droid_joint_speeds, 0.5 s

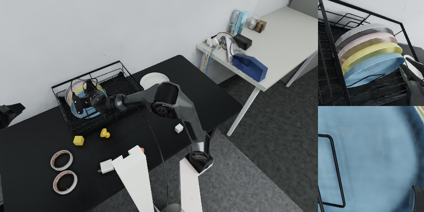R joints 41 113 -80 -88 35 25, 494 -50 195, 89 2 -45, 45 -15 88, 13. L joints 11 91 -76 -71 59 39, 425 190 324, 58 -72 -39, -33 -64 69, 23. Camera -146 18 802, 50 -36 -79, -59 -81 0

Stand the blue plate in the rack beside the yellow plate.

[0.10, -0.31, 0.14, 0.27, 0.10, -0.29, 0.86, 0.00, 0.00, 0.00, 0.00, 0.00, 0.00, 0.75]
